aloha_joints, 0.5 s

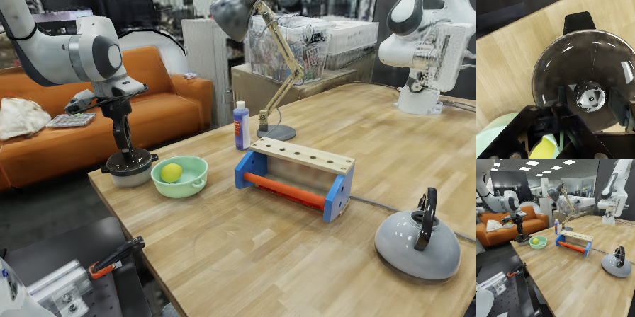R joints 51 21 8 -131 -5 152 78, 273 453 89, 0 -1 -100, 28 96 0, 48. Camera 175 -340 446, 44 76 -48, 85 -52 -5
[0.885, 0.367, 0.135, -2.286, -0.090, 2.659, 1.369, 0.55]

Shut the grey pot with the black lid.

[0.872, 0.251, 0.154, -2.294, -0.057, 2.551, 1.346, 0.66]
